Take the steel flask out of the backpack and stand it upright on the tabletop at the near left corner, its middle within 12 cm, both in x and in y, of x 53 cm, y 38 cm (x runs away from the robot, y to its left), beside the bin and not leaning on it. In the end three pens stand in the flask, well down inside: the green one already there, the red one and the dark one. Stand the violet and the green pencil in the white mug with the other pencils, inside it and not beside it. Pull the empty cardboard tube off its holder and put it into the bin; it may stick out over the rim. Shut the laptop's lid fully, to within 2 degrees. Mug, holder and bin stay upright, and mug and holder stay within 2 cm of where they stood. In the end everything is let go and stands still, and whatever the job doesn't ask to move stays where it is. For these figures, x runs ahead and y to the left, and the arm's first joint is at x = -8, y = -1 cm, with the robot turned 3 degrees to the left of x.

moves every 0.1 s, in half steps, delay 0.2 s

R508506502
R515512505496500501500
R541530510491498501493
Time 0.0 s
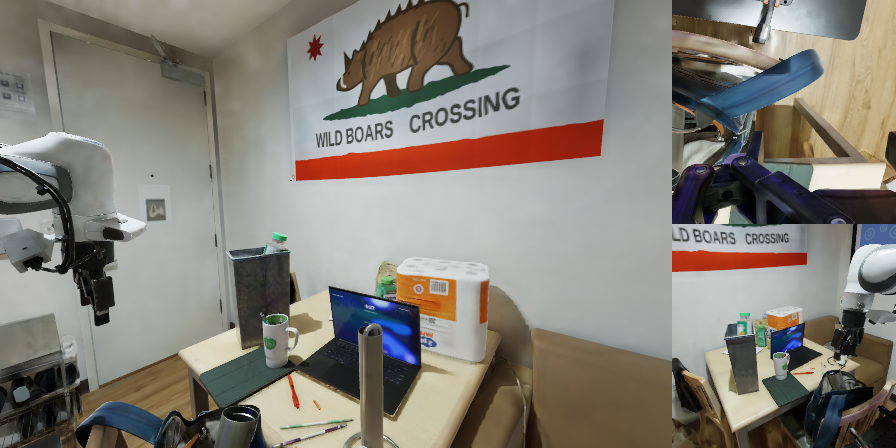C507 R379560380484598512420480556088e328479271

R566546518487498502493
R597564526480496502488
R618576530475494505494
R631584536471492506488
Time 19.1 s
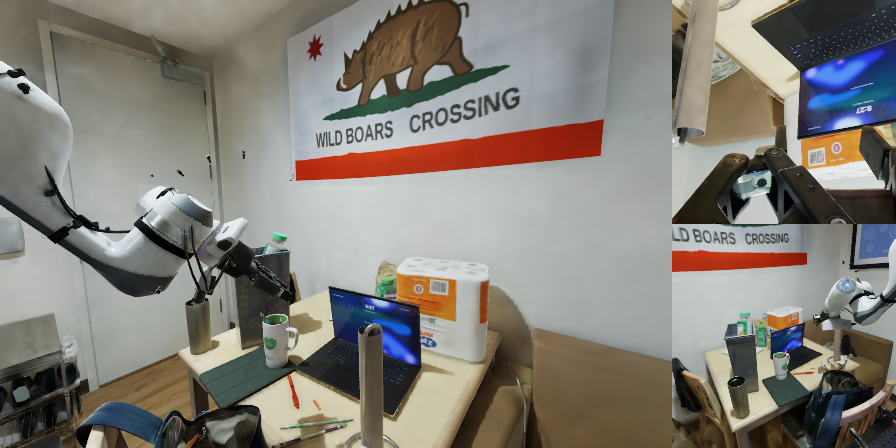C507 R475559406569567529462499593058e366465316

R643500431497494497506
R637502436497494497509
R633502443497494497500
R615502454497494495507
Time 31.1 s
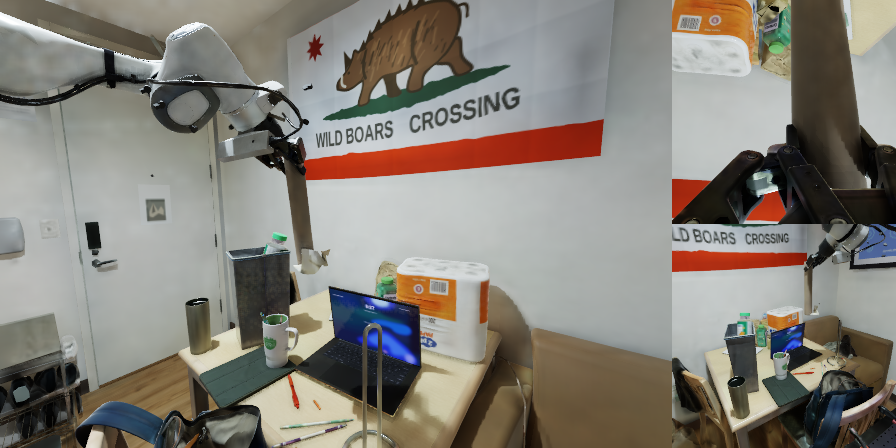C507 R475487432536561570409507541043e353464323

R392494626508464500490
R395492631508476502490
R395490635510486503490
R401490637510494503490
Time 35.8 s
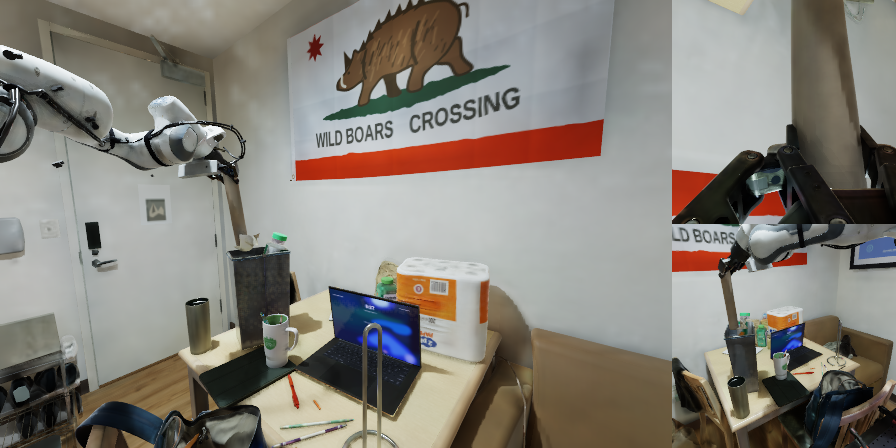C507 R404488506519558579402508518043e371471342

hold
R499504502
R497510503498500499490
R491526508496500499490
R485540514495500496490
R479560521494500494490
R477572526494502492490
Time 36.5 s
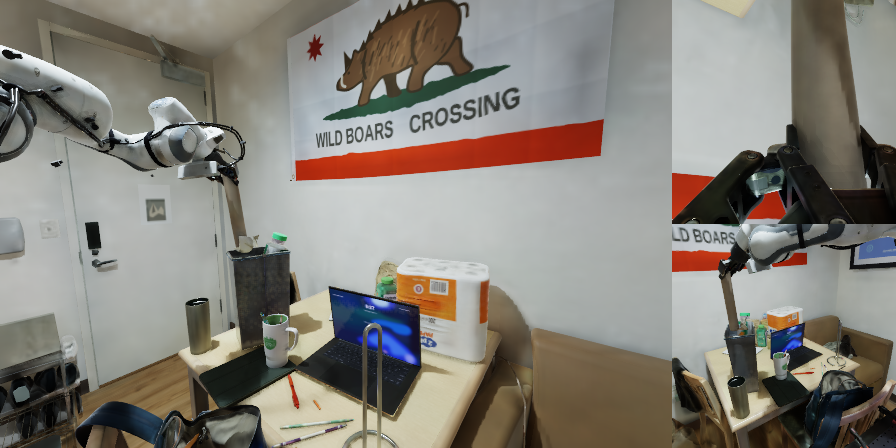C507 R404490506519559579402508517043e371471342

R475578532494500492490
R474580538494500492490
R477576541498498493490
R479572540499498496490
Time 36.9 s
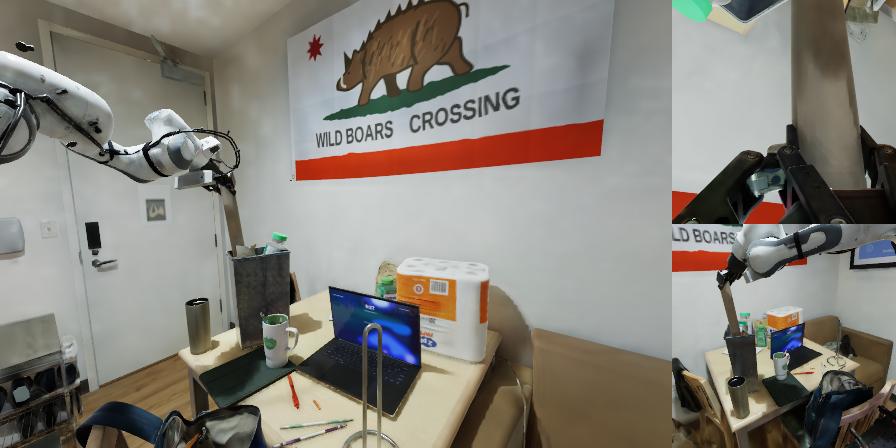C507 R401500507522563575402512519043e370472344

R486562533
R491552529
R494546525505496497490
R493542523505496497490
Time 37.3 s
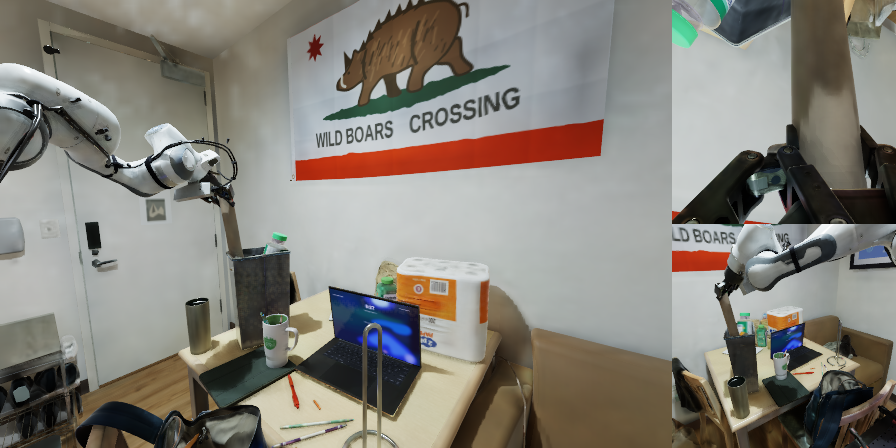C507 R398510509523565572403514519043e371473347

R490534524505496497490
R488528524505496497490
R488520524505494497490
R489518522505494497490
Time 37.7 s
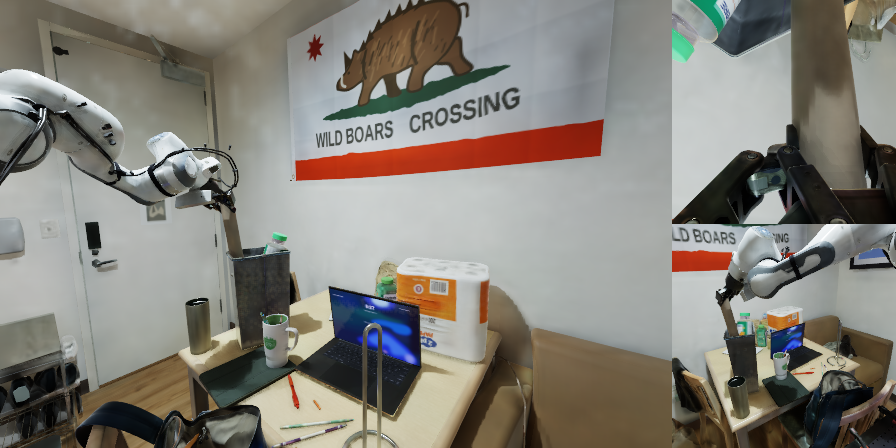C507 R399516509524565572403514519043e372474347

R491516522505494497490
R491516522505494497490
R491514522505496497490
R491514522503496497490
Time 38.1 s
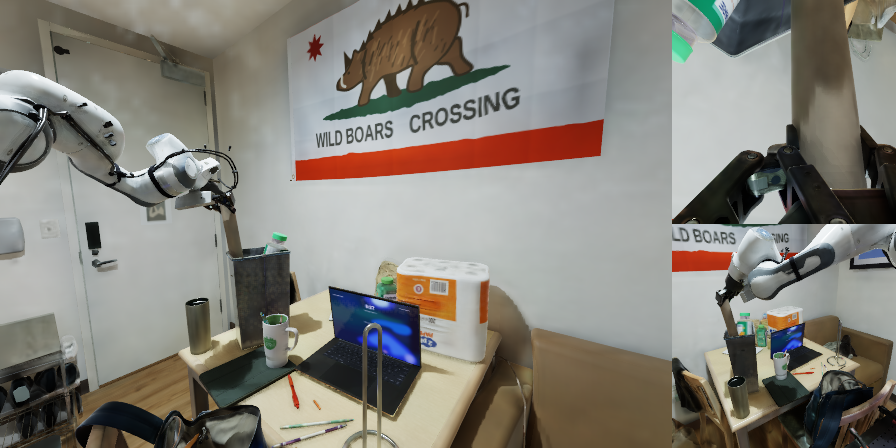C507 R399516509524565572403514519043e372474348

R492514520
R493512515
R498508512
R501508509
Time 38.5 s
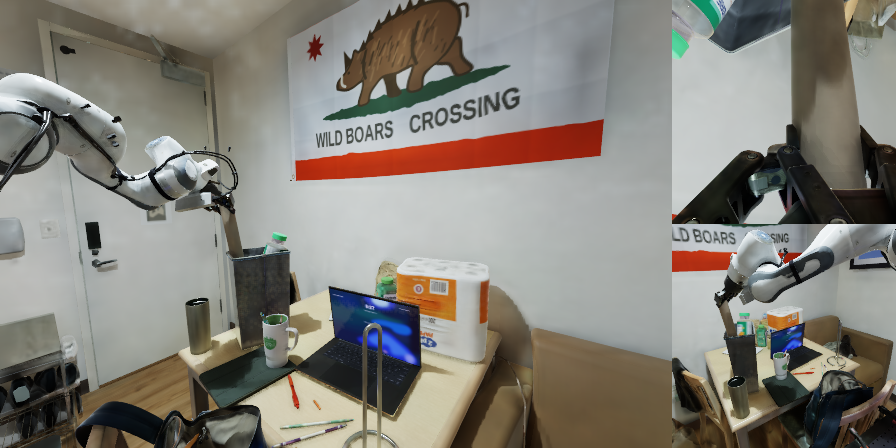C507 R397517511524563574403516518043e372474348

R501508509
R502508507
R502506507
R500502506
R500502506499500504540
R500502506499500504540
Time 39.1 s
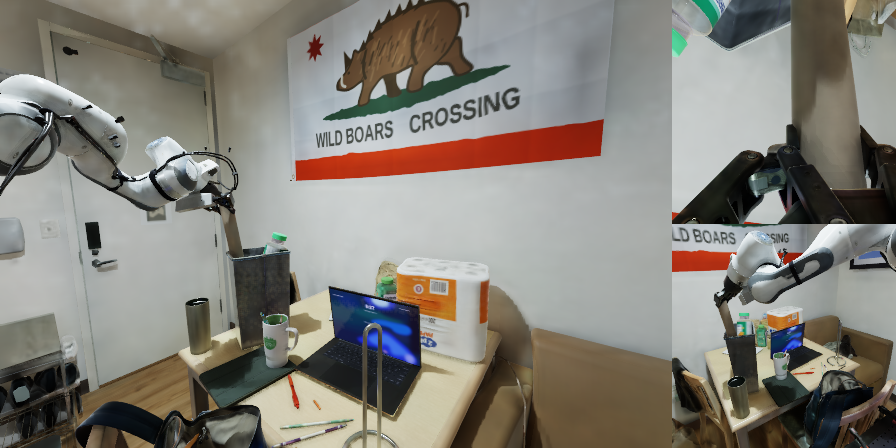C507 R397517511524563574403516518043e372475349

R501502504499500502540
R499496504499500502533
R499486504502500501524
R497478501502500501516
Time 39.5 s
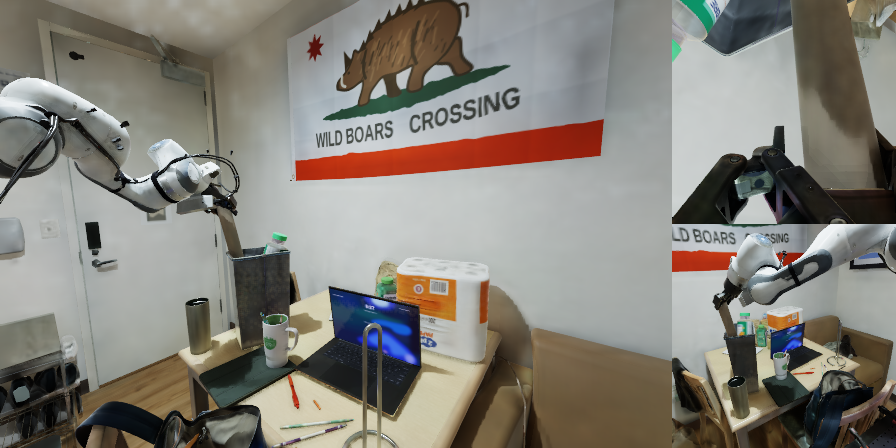C507 R398520512523564574403515518064e373475350

R497478501502500501507
R498484499
R499492497
R497500495
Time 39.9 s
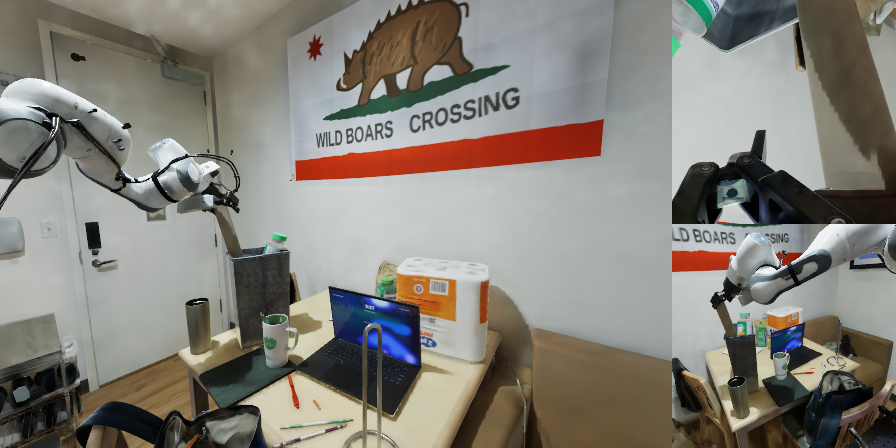C507 R398518513523563574403515518084e373476350

R497502495
R500504494
R500504494
R502504494
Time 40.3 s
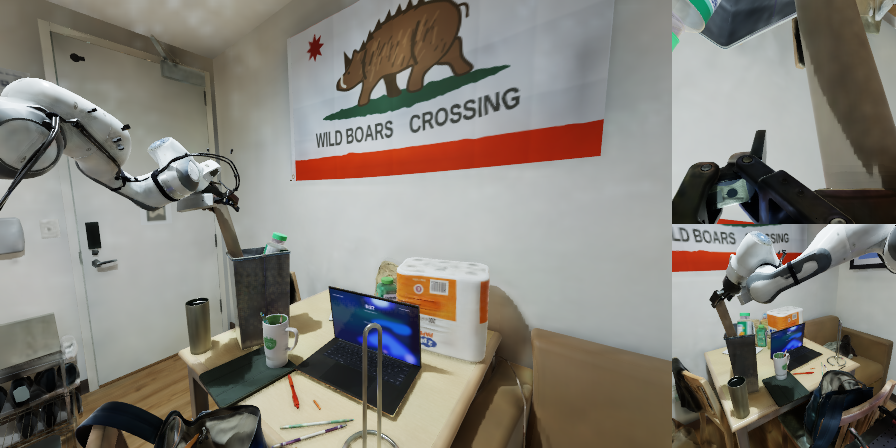C507 R397517513523563575403514518084e373476350

R500502485
R496500478
R489494453
R483490428
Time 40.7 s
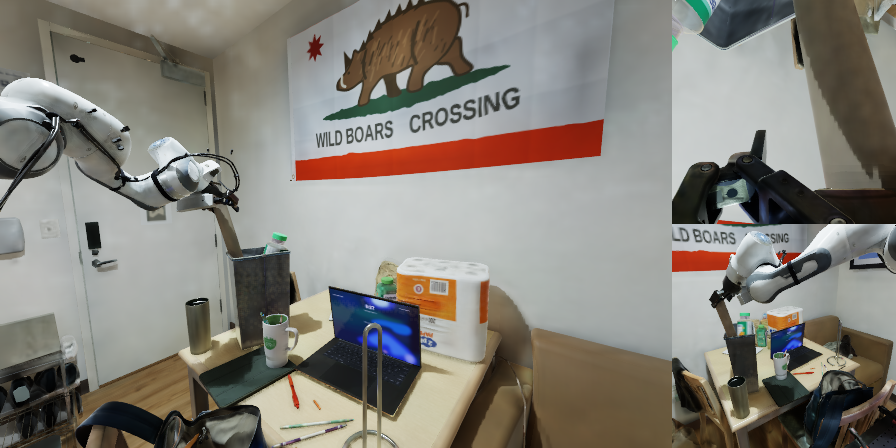C507 R397517513522563575403513518084e373475349

R476482401
R472478380
R474482368500500494500
R479490364500502492500
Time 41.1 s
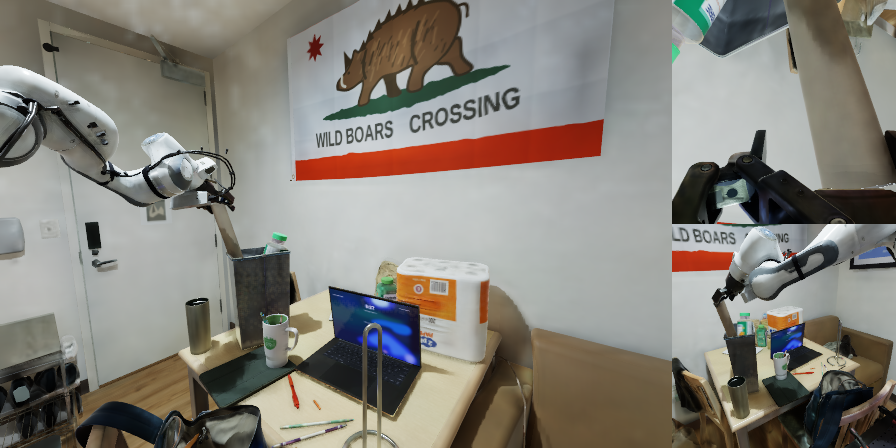C507 R395516508521564574402512517084e370473345

R505520370500500492500
R531546378500496492500
R565578390498492493493
R587596401497490495493
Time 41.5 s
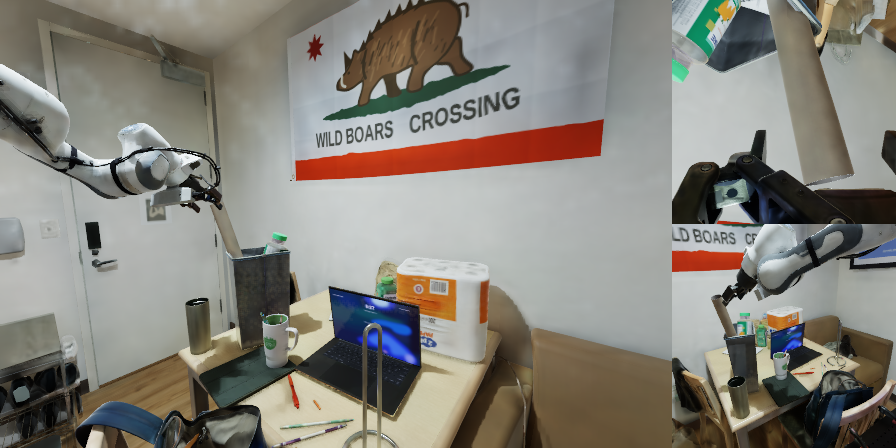C507 R389514493519565574402511515084e358466332

R596608414499488496490
R595610423499488496495
R592610426499486496493
R592610432499486496500
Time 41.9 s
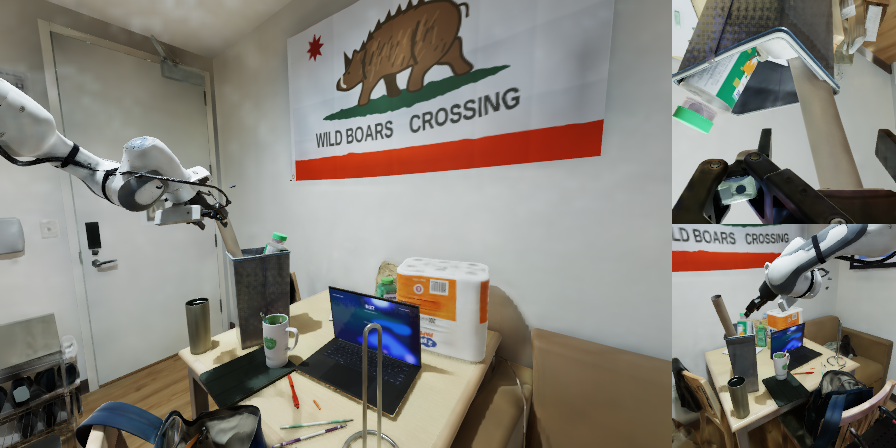C507 R399527478514568572401510509077e353464326

R593612437497486495494
R594616439495484496500
R592618439494484498493
R594618439494484500500
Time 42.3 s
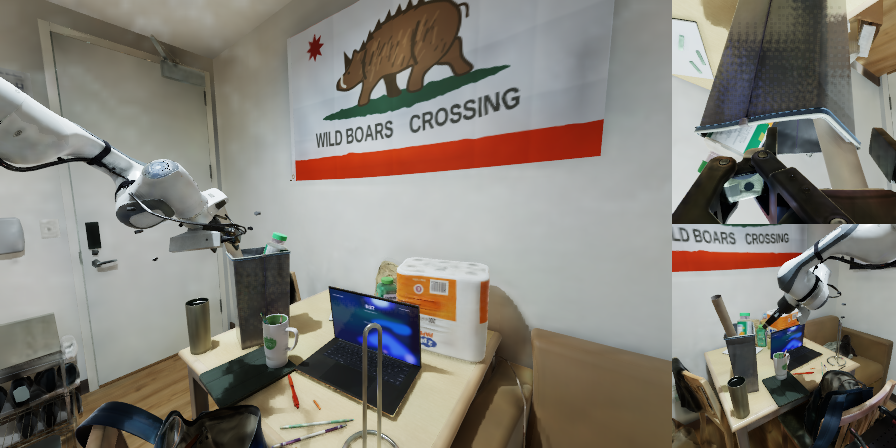C507 R414546465507568573400509501068e357465326

R597620438494484500494
R599622438494484500500
R601622437494484500494
R602622440494484500500
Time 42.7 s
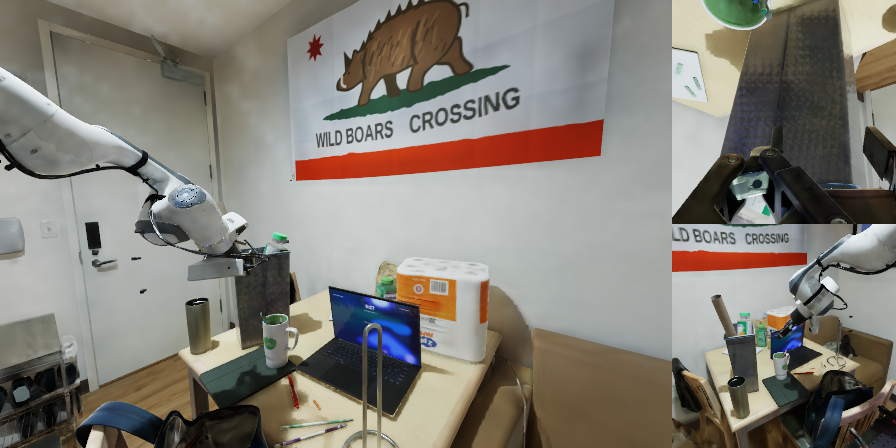C507 R426563455500570571401507493061e364466330

R606622443494486500493
R607622445494486500500
R609624446494486500493
R609626446493484502500
